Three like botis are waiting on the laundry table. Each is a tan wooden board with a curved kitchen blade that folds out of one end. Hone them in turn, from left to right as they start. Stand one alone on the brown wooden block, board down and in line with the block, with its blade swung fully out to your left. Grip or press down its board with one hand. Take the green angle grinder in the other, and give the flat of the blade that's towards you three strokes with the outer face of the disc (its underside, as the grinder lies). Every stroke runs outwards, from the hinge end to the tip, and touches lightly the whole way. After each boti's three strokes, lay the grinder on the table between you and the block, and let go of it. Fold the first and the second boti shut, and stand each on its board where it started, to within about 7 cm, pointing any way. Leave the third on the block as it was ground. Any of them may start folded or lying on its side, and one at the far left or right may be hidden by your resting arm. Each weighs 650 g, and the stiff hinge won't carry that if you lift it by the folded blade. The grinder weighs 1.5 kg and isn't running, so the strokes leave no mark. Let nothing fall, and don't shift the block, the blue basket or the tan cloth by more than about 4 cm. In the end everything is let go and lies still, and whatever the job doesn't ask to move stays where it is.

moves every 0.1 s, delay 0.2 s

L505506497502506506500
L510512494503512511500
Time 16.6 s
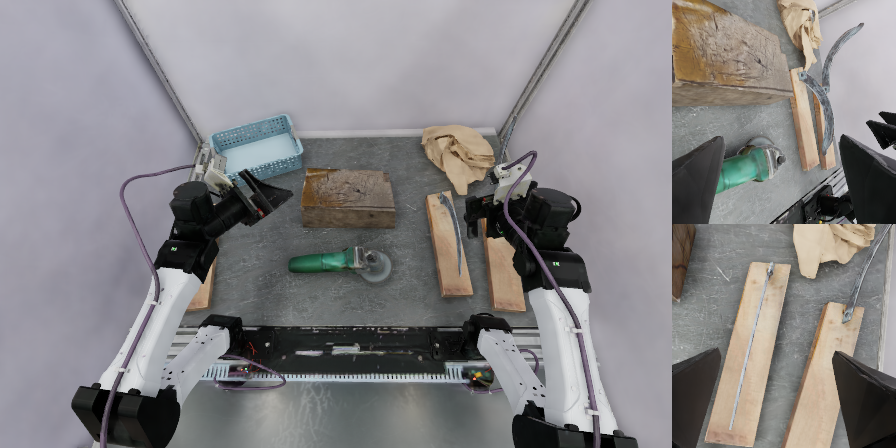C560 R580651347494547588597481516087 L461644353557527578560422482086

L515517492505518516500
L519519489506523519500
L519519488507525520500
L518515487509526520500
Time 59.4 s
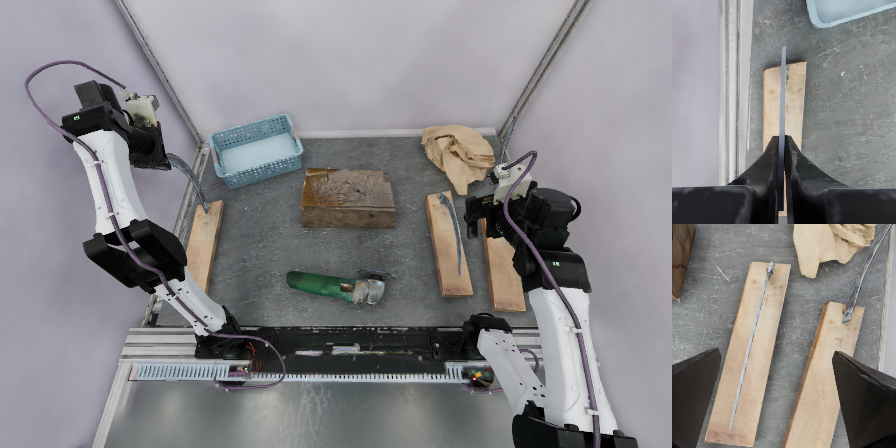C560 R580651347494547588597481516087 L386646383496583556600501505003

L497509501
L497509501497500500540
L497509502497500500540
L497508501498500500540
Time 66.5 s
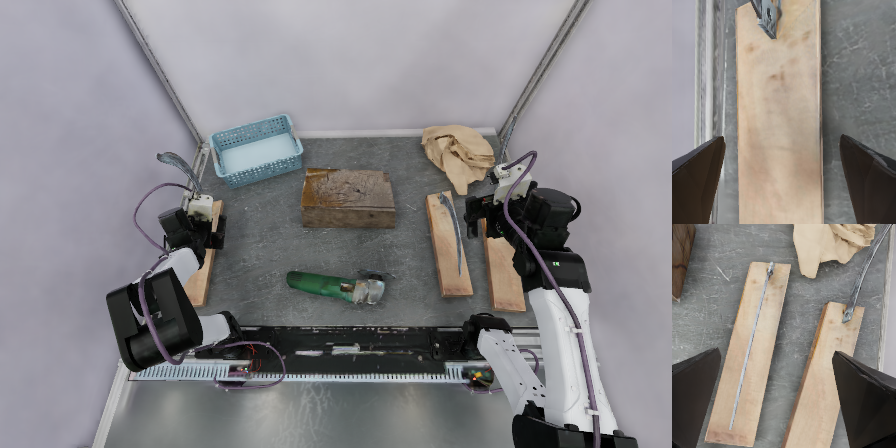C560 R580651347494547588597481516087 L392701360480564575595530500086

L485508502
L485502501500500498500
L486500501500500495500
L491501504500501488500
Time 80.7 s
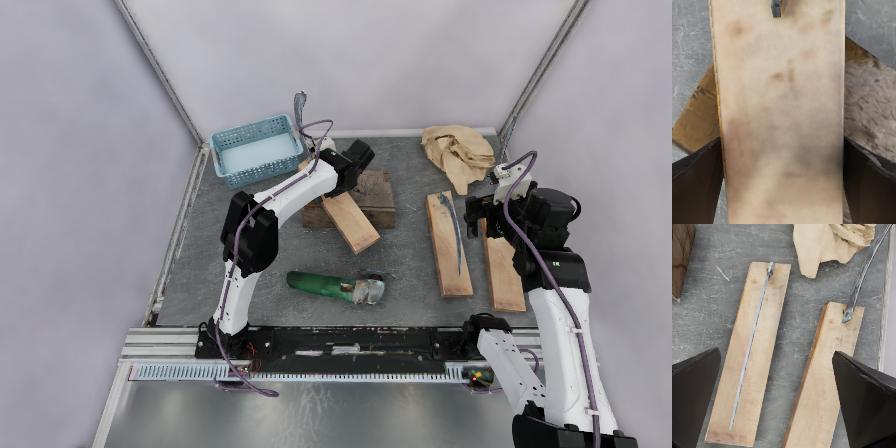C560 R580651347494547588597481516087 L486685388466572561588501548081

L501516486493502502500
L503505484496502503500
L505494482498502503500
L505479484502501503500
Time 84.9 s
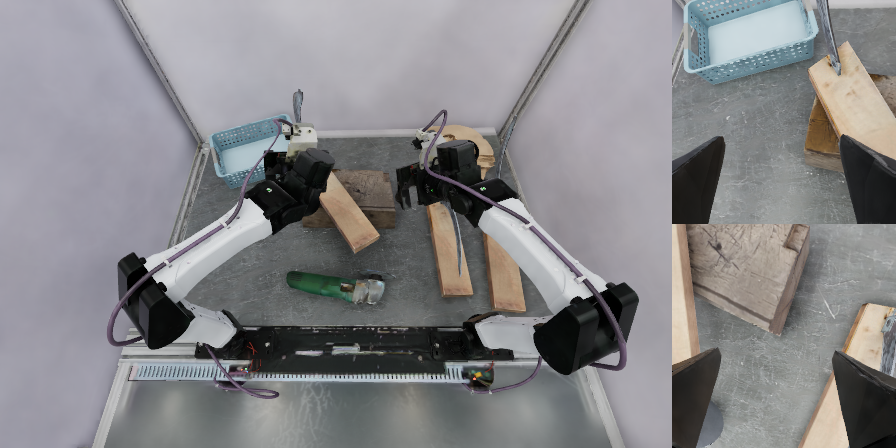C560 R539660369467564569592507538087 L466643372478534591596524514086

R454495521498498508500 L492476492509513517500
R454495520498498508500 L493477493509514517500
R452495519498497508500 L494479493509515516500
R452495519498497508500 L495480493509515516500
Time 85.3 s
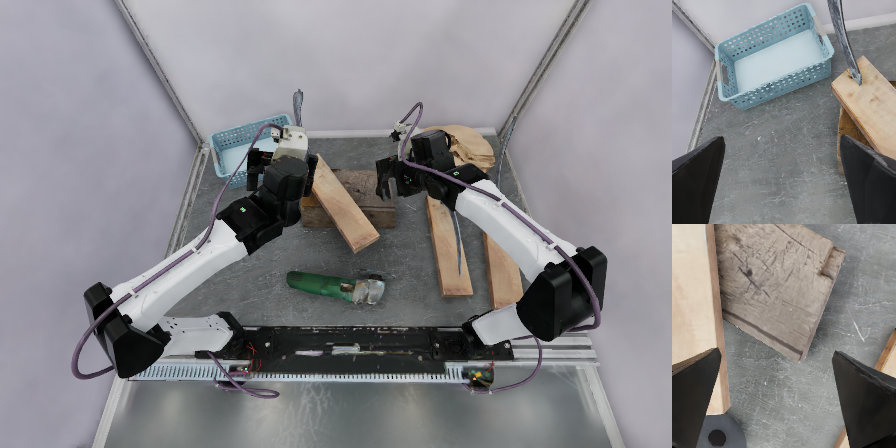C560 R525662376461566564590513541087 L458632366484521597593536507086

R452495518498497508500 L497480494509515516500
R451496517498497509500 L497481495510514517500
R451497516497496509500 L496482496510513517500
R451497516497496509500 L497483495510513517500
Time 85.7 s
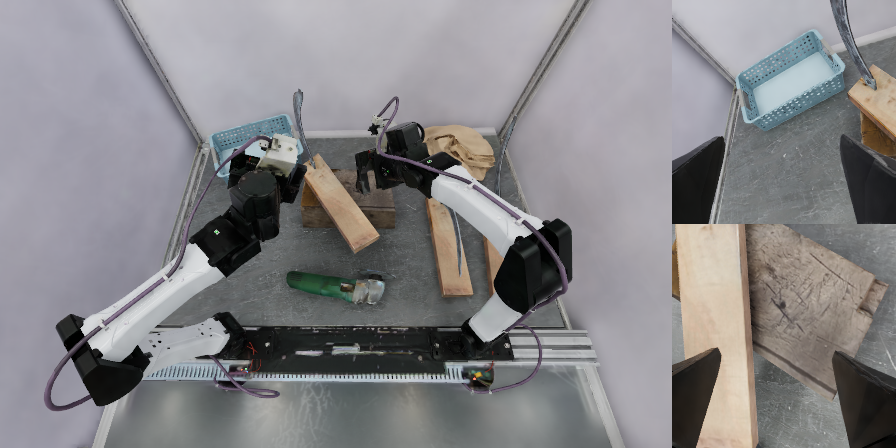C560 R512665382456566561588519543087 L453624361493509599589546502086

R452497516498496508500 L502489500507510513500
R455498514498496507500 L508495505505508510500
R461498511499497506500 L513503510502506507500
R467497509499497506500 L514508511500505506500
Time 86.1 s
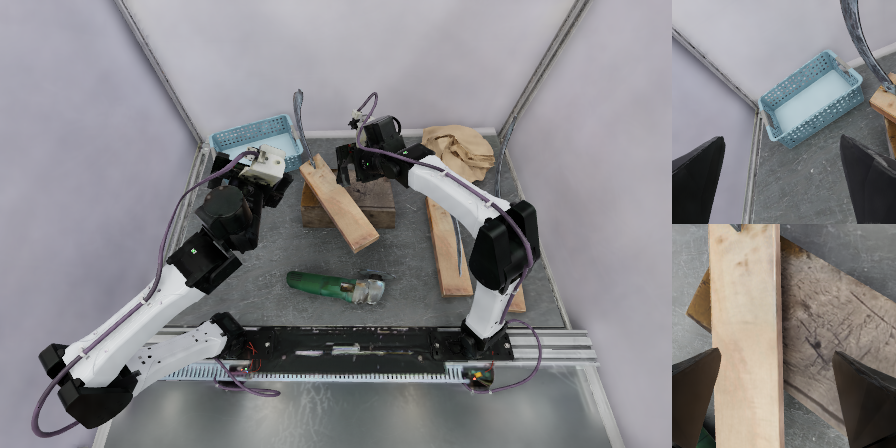C560 R499667388451565557586525545087 L449618357499499600585553501086

R477496505499498505500 L513511511499504505500
R484499503500498504500 L512510511499503504500
R490501501500499503500 L511509510499503503500
R492503500501499503500 L507505506
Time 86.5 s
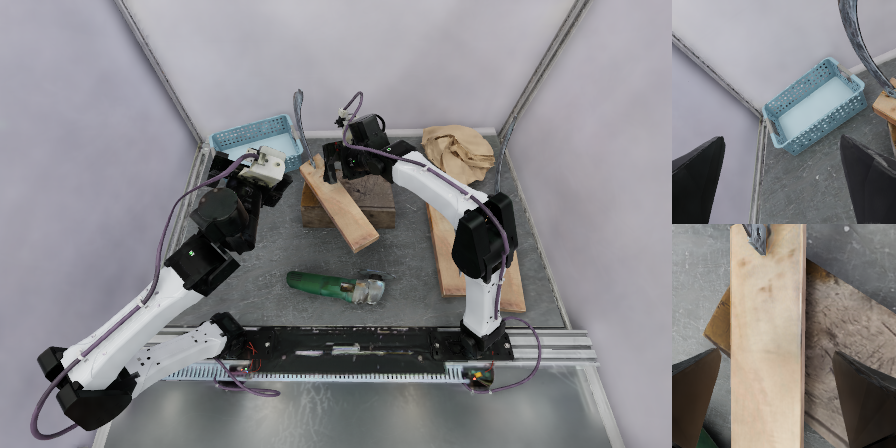C560 R494668391448565556584527546087 L451620359501500600583556499086

R493506500501499503500 L503500502
R493510499 L499496499
R495514497 L498495498
R495514496 L497497498
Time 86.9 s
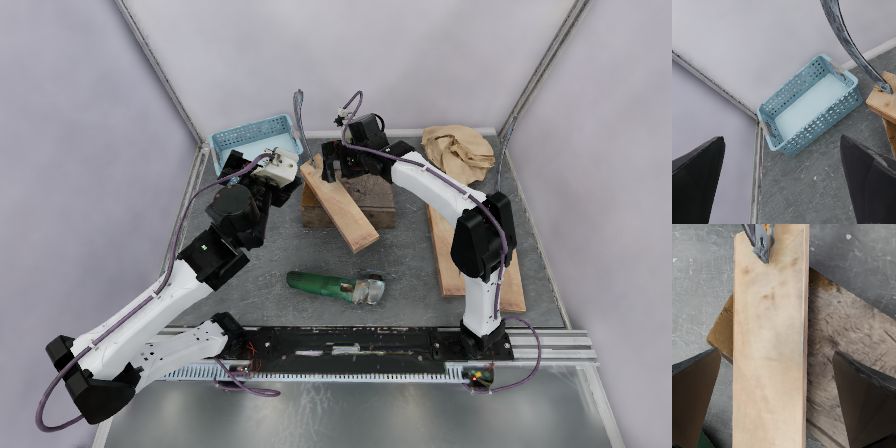C560 R493669391447563557584528547087 L453622361503501600581558497086

R495512496 L498498498
R495509496
R495506497
R495505496
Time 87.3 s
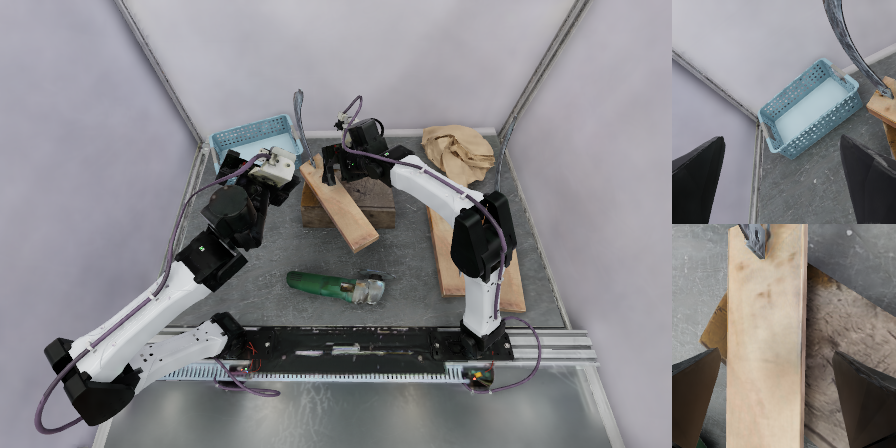C560 R493671391447563557584528547087 L453621360503500600582557497086

R496506496
R496506496
R498504497
R499502499
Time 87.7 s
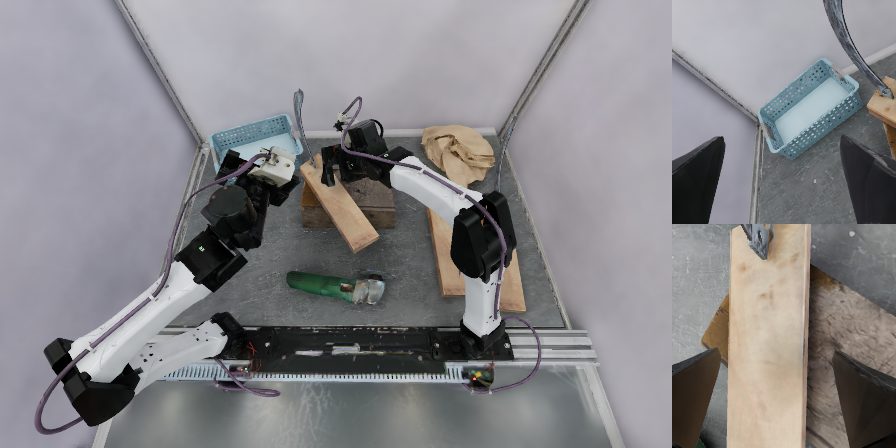C560 R492672391446563556583529547087 L453621360503500600582557497086

R500502500
hold
hold
hold
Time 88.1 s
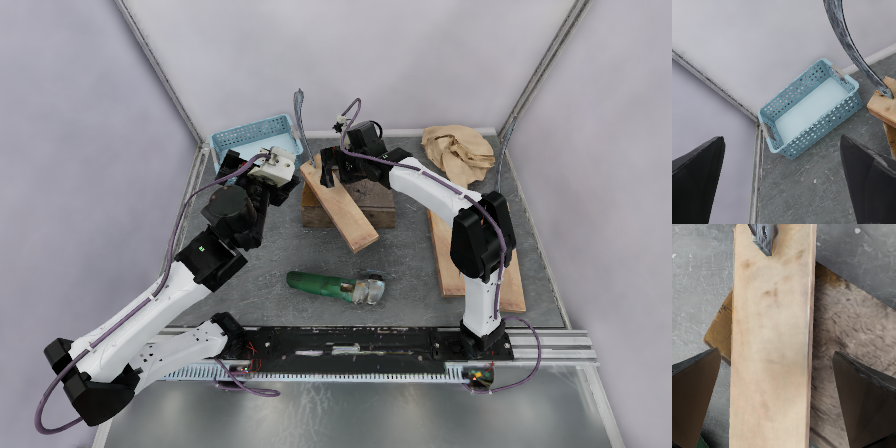C560 R492672391446563556583529547087 L453621360503500600582557497086

hold
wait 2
R497509499499501499500
R493519498498502498500
R491525497497501498500
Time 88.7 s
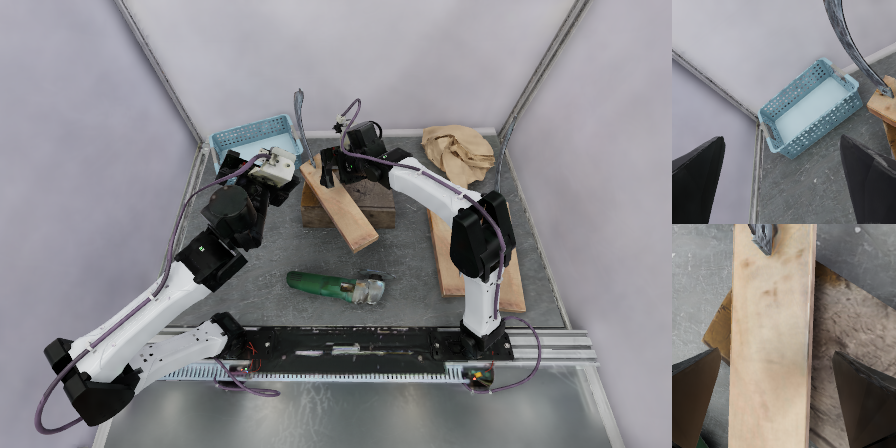C560 R491673390446563556583529547087 L453621360503500600582557497086

R491528496497501497500
R492520496498501497500
R492510497
R493503497502502496500
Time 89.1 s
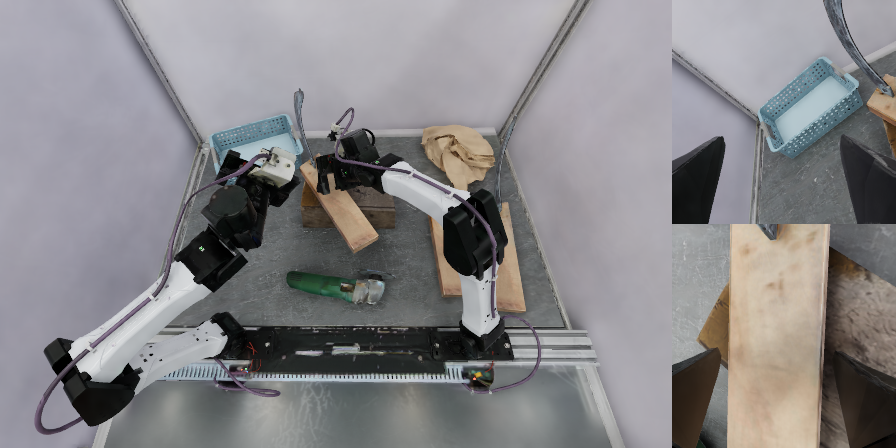C560 R488681388446567552583530547087 L453621360503500600582558497086

R494503498503502493500
R496505500506502488500
R496506500508500483500
R497508500508499482500
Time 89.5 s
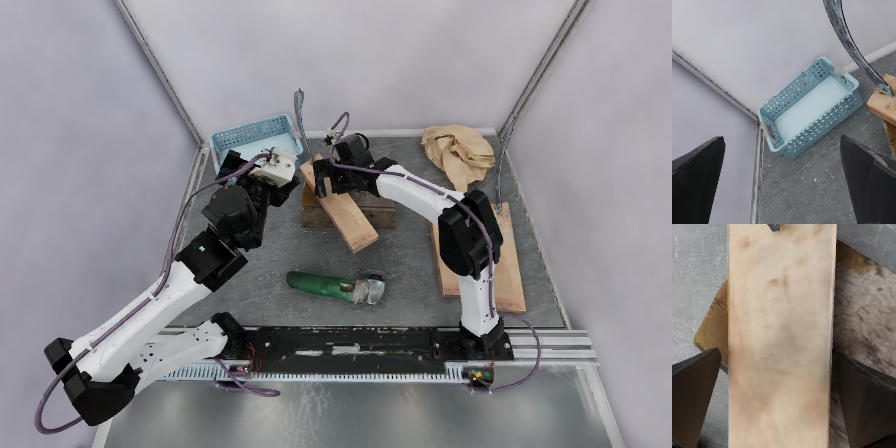C560 R487682388451568555585525545087 L453621360503501600582558497086

R498510500507498483500
R499509500506498486500
R499510500504498488500
R499511501504498489500
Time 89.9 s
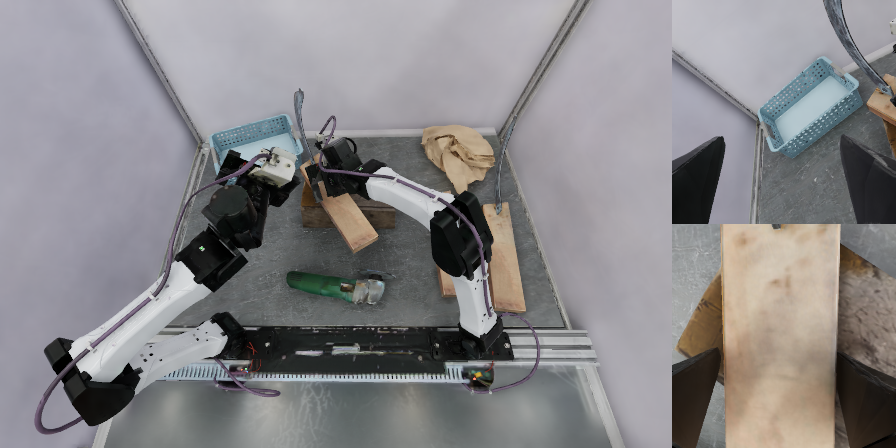C560 R486684388461570560588509547087 L453621360503501600582558497086

R499512501502499490500
R499511501501499492500
R500509501500499494500
R500509500499498496500
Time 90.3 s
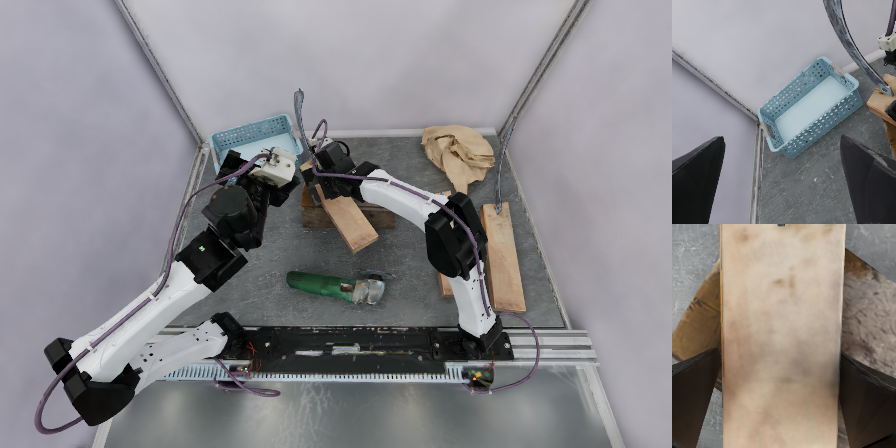C560 R485685388466571562588500547087 L453621360503501600582558497086

R500509499499498497500
R500509499499498497500
R500508499499499497500
R500508500499499497500
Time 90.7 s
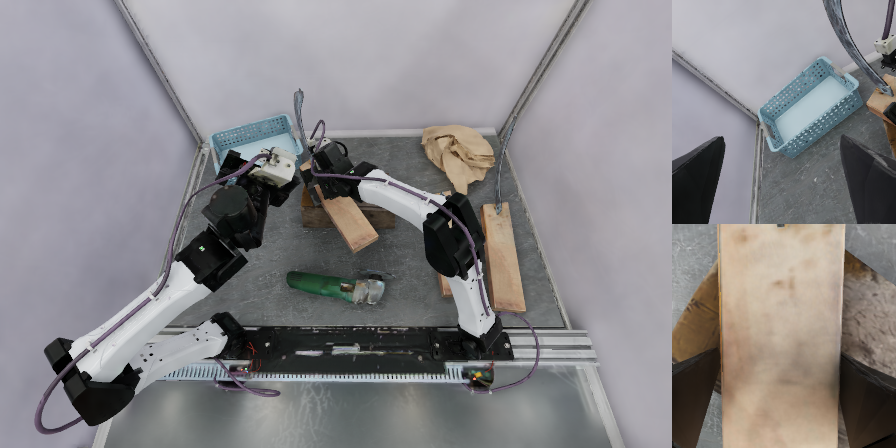C560 R485685388467571562588499548087 L453621360503501600582558497086

R500508499
R500507499
R500507499
R500507499
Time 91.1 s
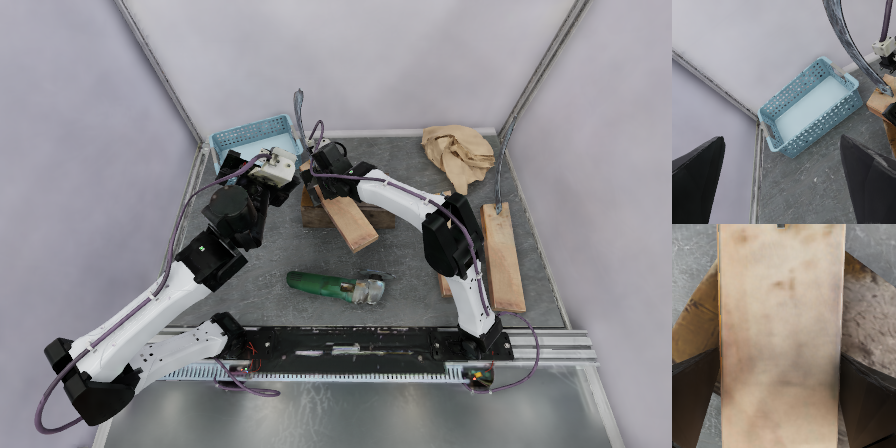C560 R485685388468571563588498548087 L453621360503501600582558497086

R501507499
R500507499
R500507498
R500507498
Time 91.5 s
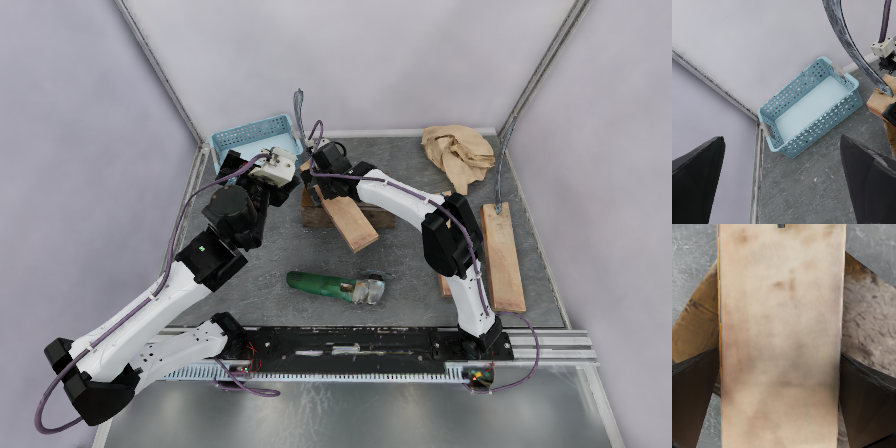C560 R485685388468571562588497548087 L453621360503501600582558497086

R501506498
R501506499
R501507498498499499460
R500507498498499499460
R500507497498499499460
R501506498498499499460
R501506498498499500460
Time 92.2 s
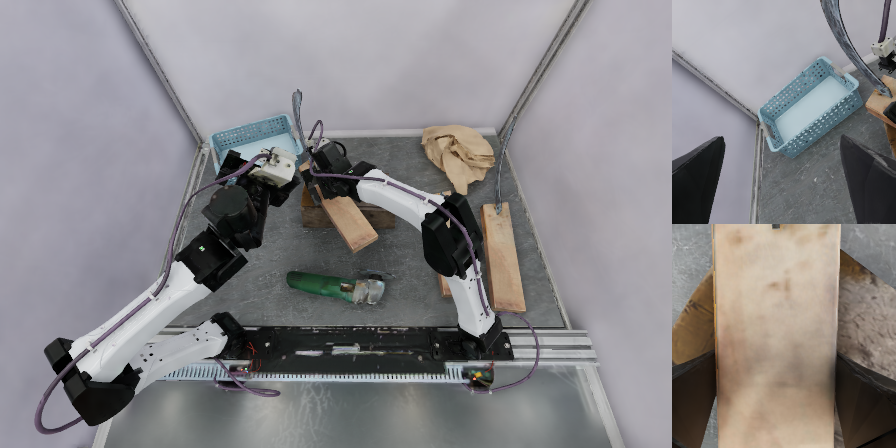C560 R485685389468571562588497548081 L453621360503501600582558497086

R501497498
R501489498
R501476498
R501465498
R501466498
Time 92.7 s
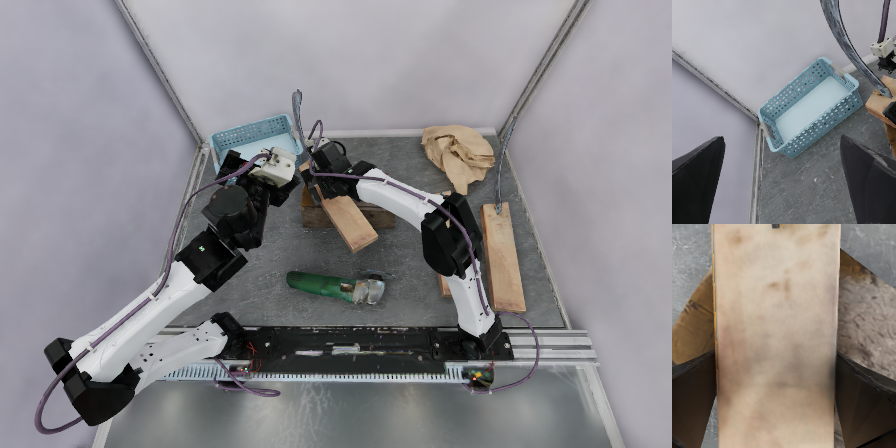C560 R485685389469572561588497548081 L453621360503500600582558497086

R501466497
R501466497503500503490
R501466497503500503490
R501466498503500503490
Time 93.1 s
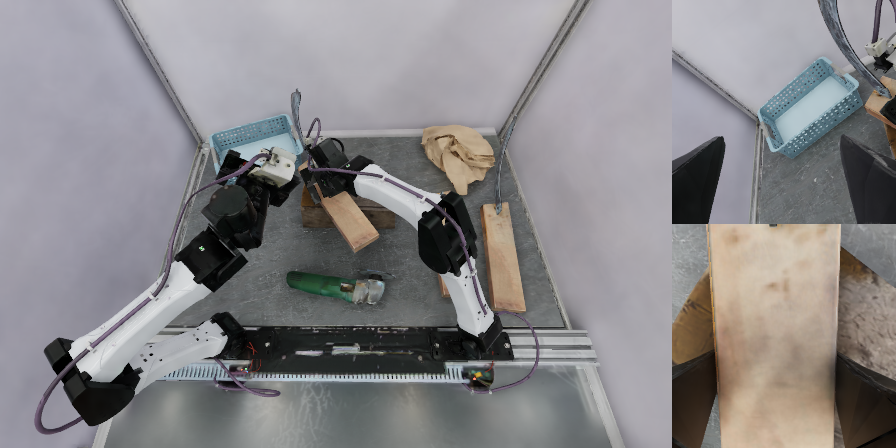C560 R485685389470575559588497548081 L453621360503500600582557497086

R501466498503500503490
R500467499504500503490
R498468502506500504490
R497469504507500505490
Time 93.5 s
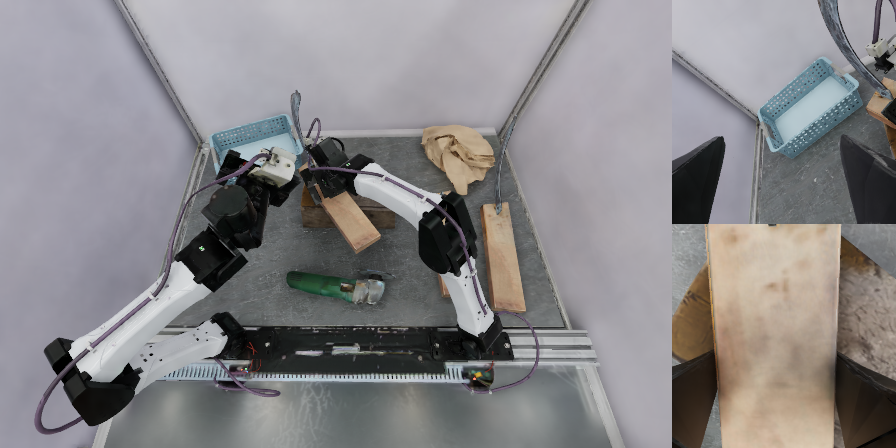C560 R486685387471578556587497549081 L453621360503500600582557497086

R496470505507500505490
R496471506507500505490
R494473509508501506490
R493476512508501507490
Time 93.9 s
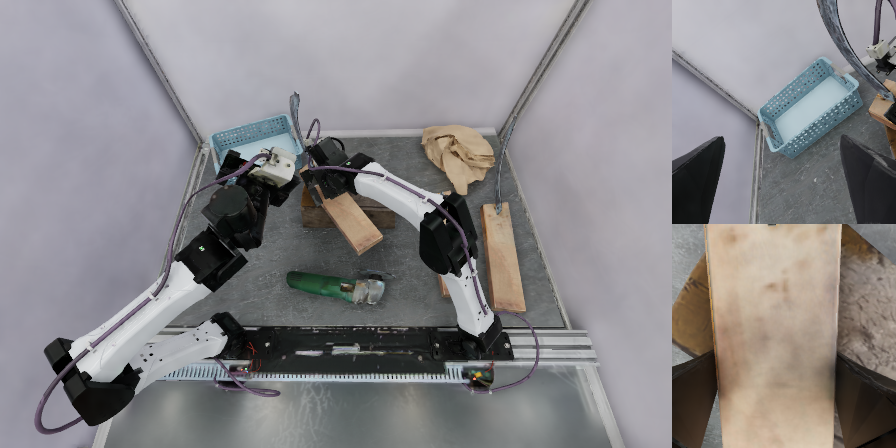C560 R487684385472579554586497550081 L453621360503500600582557497086

R494481512507502506490
R494488512506502505490
R495495510504502503490
R498500508502502502490
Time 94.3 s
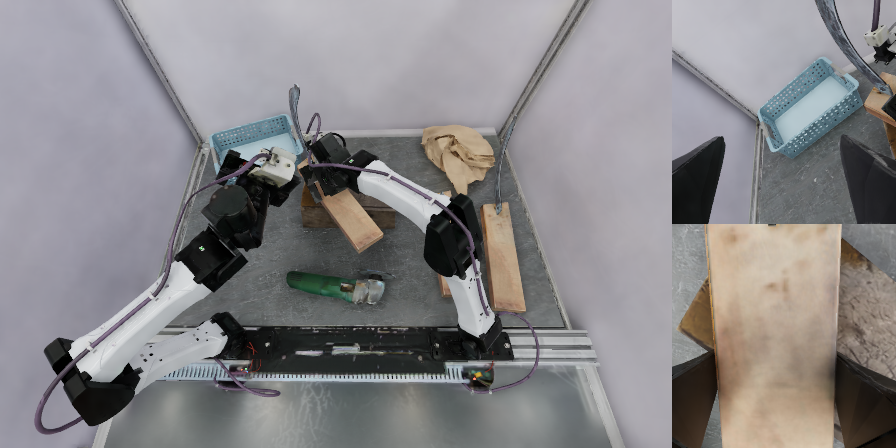C560 R485678386468575558586498550081 L453621360503500600582557497086

R500501506
R500503504
R500503502
R500504501
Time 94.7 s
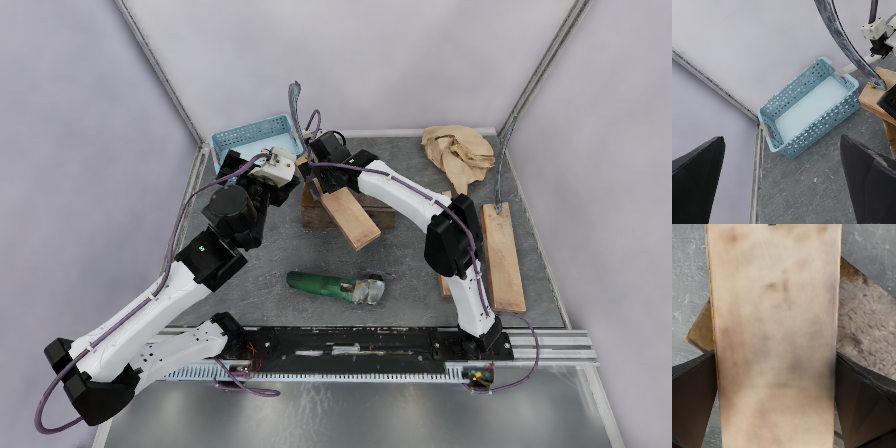C560 R485677387467573560587498550081 L453621360503500600582557497086

R500504501
R500504500
R500504500
R500504500
R500504500
R500504500
R500504500
R500505500
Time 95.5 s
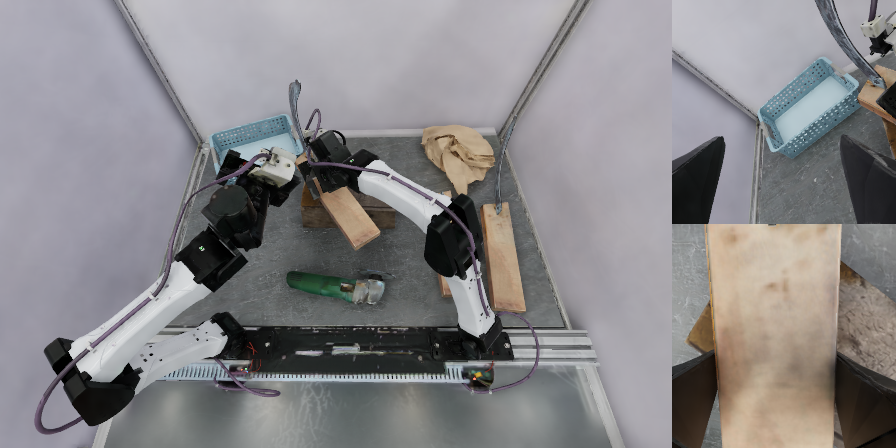C560 R485676387467572560587498549081 L453621360503500600582557497086

R500505500
R500505500
R501506499
R501506499
R501506499
R501505499
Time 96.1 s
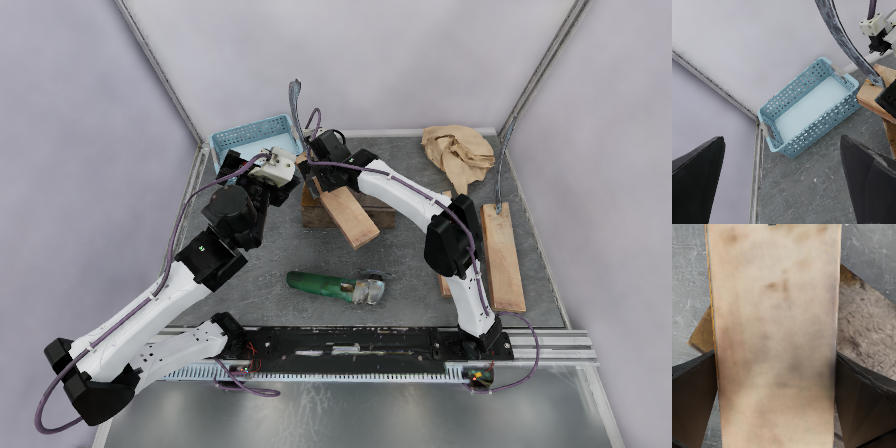C560 R484676388467572561587499549081 L453621360503500600582557497086

R501504499
R501502499
hold
hold
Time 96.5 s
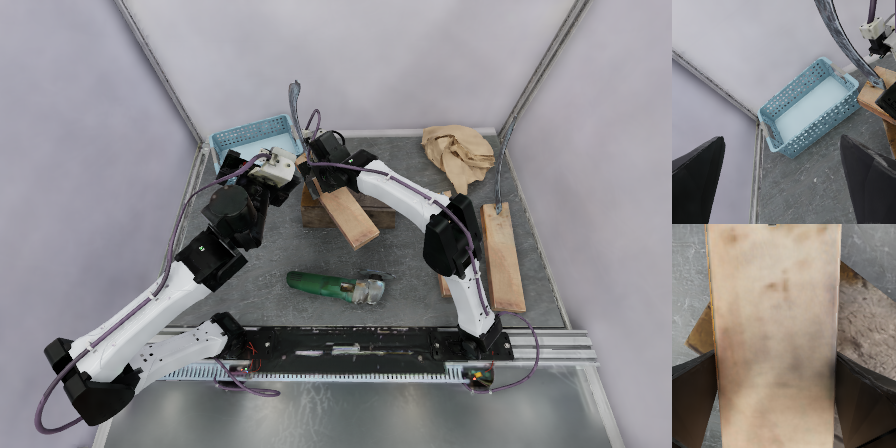C560 R484677388467573560587498549081 L453621360503500600582557497086

R504499500499492499490
R508498501498485498490
R511496501497478498490
R513495500497473498490
R512493498498470498490
R508491494498468499490
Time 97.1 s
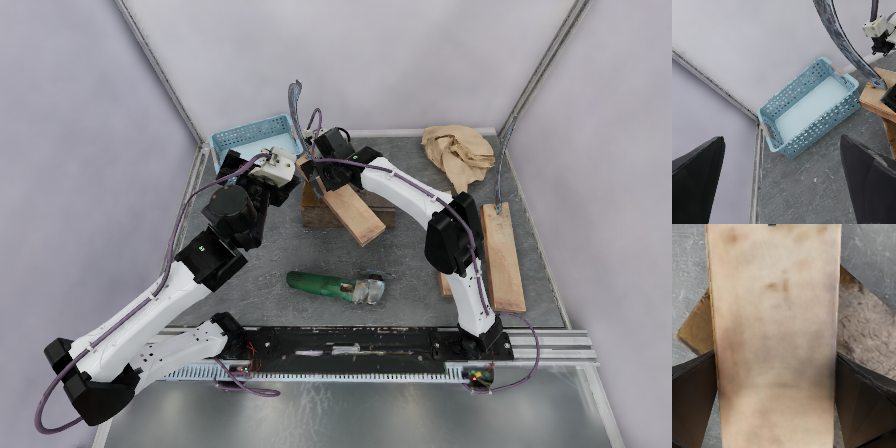C560 R489679390461575553580498561081 L453621360503500600582557497086

R505488491499466501490
R503486489499465502490
R504487488499465504490
R506489487499465504490
